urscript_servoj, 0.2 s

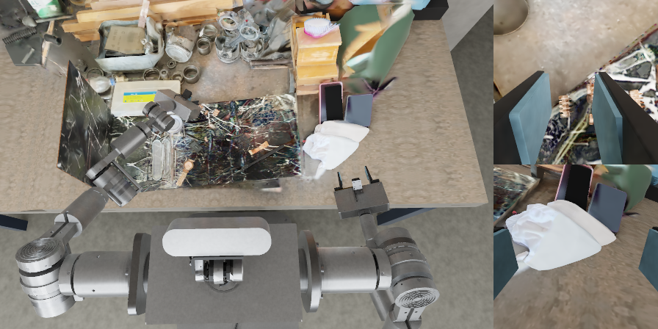R joints 59 -85 72 118 -46 -25 -153, 312 -409 137, 93 1 -37, 13 -95 29, 82. L joints -133 -96 142 -44 -24 40 -9, 651 167 46, 53 -34 -78, -55 -84 -1, 27. Camera -8 -44 1207, 32 0 -95, -2 -100 0
servoj([1.0254, -1.4763, 1.2620, 2.0610, -0.8016, -0.4392, -2.6717]) # right
rq_move(0) # right
servoj([-2.3171, -1.6675, 2.4795, -0.7720, -0.4194, 0.7040, -0.1505]) # left
rq_move(171) # left

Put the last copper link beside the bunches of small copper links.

servoj([-2.2694, -1.5716, 2.5166, -1.0991, -0.4207, 0.8916, -0.1897]) # left
rq_move(153) # left
